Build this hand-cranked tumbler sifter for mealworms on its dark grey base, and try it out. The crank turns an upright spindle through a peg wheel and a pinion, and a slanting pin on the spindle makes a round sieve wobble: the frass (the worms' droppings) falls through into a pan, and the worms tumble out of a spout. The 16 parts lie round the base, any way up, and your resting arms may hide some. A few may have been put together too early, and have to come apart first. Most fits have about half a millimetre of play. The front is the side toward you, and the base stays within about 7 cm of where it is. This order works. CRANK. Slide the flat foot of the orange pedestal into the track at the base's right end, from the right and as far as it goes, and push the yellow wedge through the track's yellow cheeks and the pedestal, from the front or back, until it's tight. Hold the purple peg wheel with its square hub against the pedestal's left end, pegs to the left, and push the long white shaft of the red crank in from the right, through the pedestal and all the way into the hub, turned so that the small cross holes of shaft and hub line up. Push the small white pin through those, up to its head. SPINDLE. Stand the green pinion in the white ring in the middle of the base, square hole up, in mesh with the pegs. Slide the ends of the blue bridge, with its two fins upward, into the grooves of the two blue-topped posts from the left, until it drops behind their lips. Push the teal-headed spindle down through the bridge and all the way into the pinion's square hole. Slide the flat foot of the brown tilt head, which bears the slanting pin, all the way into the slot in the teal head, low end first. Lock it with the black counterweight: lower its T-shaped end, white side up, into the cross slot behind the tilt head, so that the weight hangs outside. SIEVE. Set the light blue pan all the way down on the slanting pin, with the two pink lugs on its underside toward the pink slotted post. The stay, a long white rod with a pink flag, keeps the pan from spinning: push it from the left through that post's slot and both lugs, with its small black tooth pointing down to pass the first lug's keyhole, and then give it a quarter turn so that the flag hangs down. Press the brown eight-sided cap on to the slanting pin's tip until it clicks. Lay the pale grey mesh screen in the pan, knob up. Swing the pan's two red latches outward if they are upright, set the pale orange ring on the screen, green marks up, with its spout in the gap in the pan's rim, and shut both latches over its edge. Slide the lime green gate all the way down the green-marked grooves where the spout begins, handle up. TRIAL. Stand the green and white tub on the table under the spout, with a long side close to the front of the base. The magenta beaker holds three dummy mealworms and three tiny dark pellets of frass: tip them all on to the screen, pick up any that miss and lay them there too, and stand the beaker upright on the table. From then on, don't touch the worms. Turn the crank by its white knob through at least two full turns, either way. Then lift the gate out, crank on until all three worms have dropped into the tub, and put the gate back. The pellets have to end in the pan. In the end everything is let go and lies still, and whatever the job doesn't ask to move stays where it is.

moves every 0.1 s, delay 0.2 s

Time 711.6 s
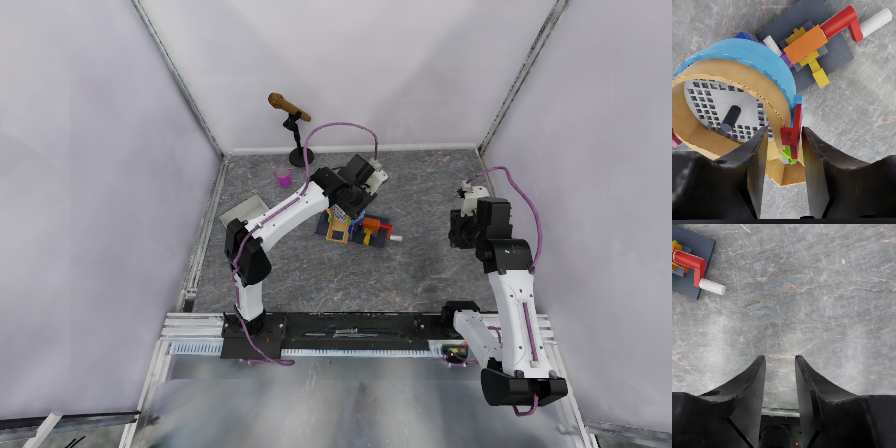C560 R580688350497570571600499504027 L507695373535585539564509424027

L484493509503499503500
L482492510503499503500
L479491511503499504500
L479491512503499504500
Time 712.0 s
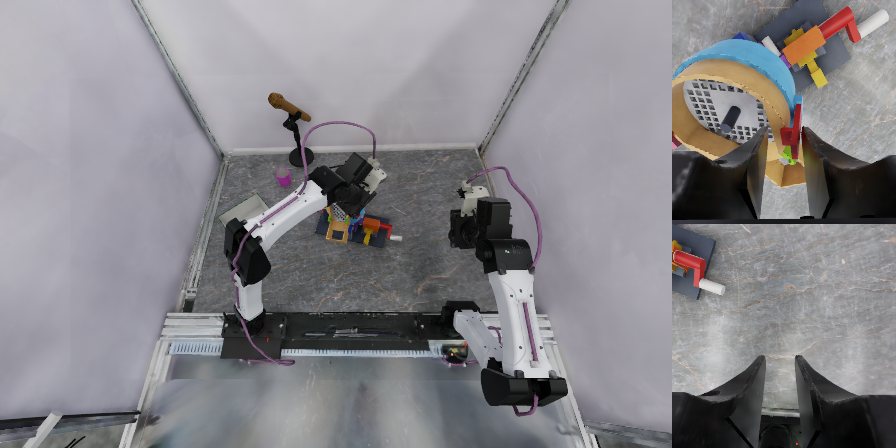C560 R580688350497570571600499504027 L507695373537585538564507423027

L479491511504499504500
L480492510504498505500
L480492509504498505500
L480492509505498505500
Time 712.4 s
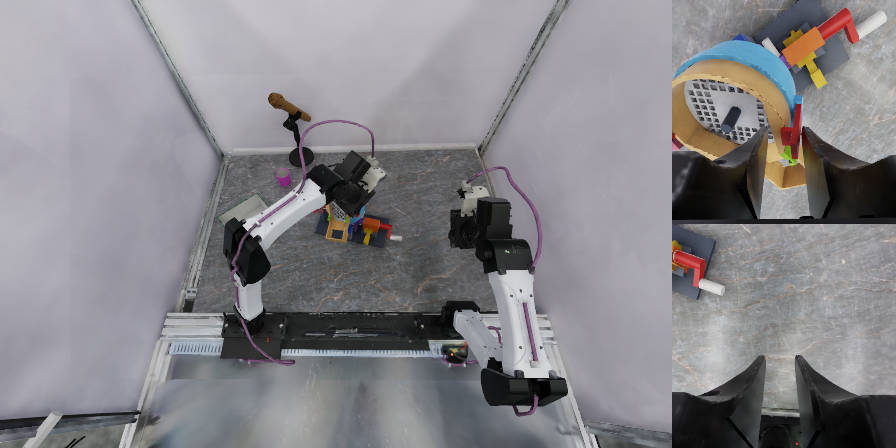C560 R580688350497570571600499504027 L507694374539585537563505422028

L480492510505498505500
L480492509505498505500
L480492509504498505500
L480493509504498505500
L492494501502498503500
L504496493501499500500
L501491490
L498486488501498501500
L487486485500497503500
L476485482499497504500
L462486479497497506504
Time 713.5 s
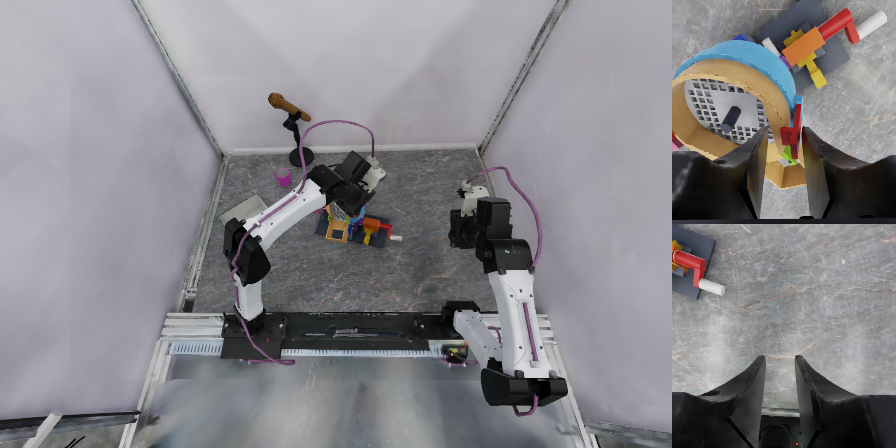C560 R580688350497570571600499504027 L507694374538585537564505423028

L449488476496497508500
L453489478496498508500
L449497480495497508500
L451504482495497507500
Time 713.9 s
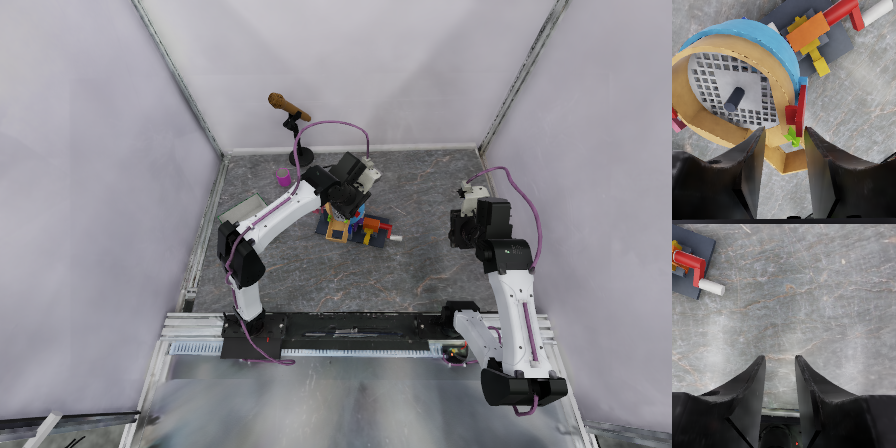C560 R580688350497570571600499504027 L501693371535586537565506425032

L460508477493499504500
L464507477493500502500
L466505480495499500500
L467506481495499500500
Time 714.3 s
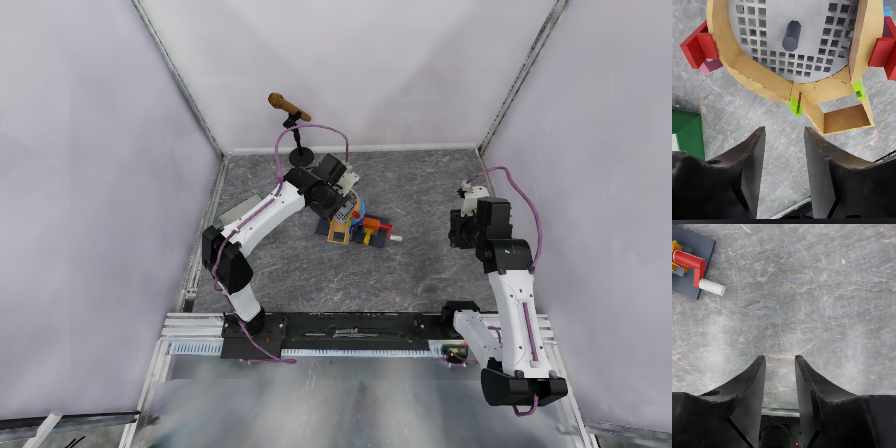C560 R580688350497570571600499504027 L484696370523590536570510430032

L468508481495498499500
L470508482495498499500
L469510482494497499500
L483504485496500497500
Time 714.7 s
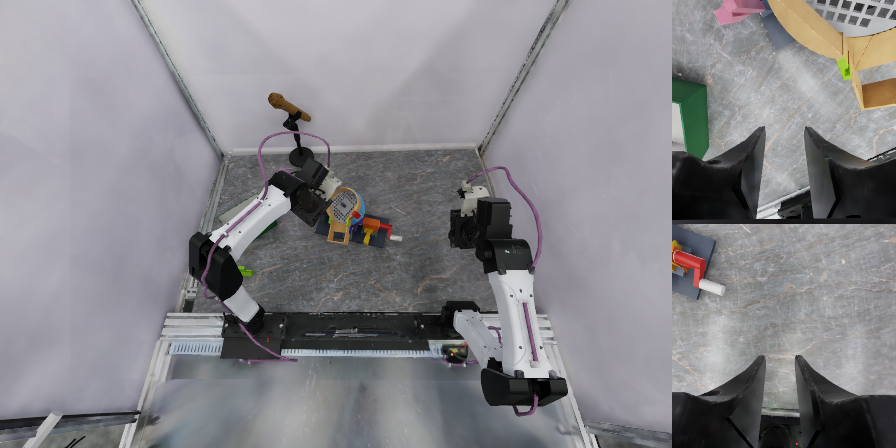C560 R580688350497570571600499504027 L470701368516593533574511434032

L483505484496499497500
L482507483496499497500
L474511480494497497500
L482506484495498496500
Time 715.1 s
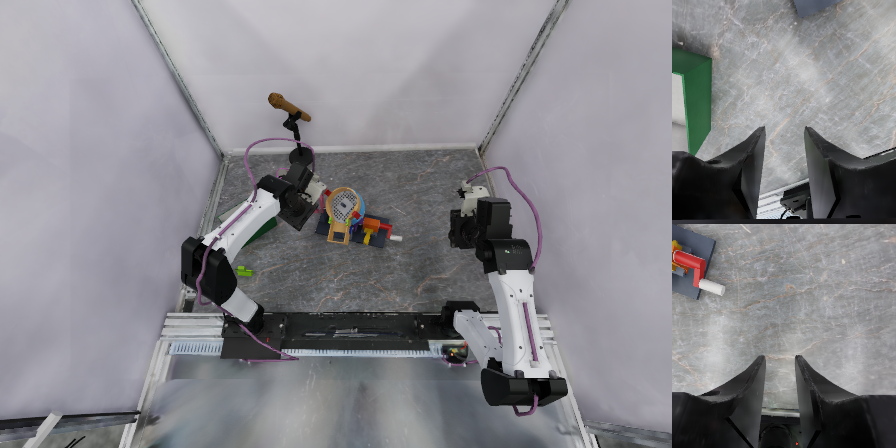C560 R580688350497570571600499504027 L459705366510595530578511438032

L484506484495497496500
L484508482495497496500
L477512478494495497500
L484508481495497496500
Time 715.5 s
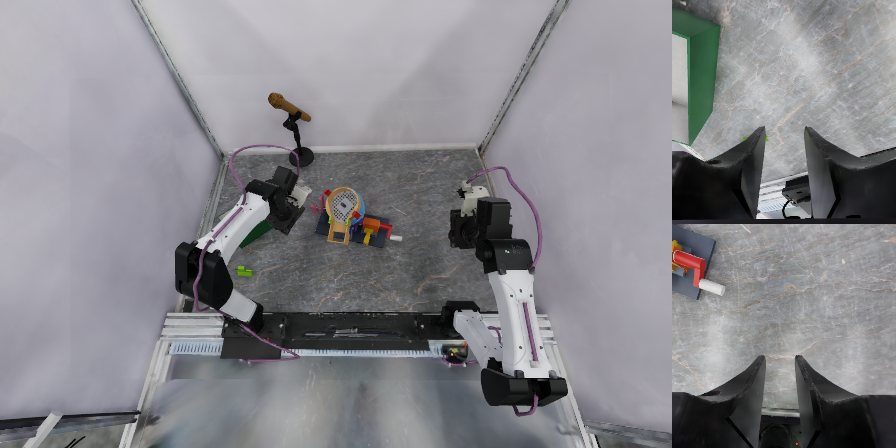C560 R580688350497570571600499504027 L448709364505596527582511444032

L485507482495496495500
L485509482495496495500
L478513478493493495500
L486509481494495495500
